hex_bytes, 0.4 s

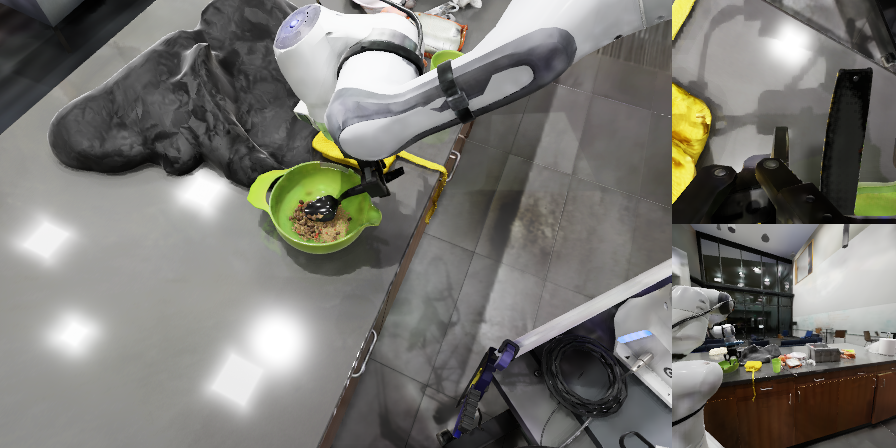R 77 633 472, 38 93 3, 6 0 -100, 55. Camera 746, -1 86 51, 100 1 0

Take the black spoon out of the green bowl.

7F98018018137FD809D44
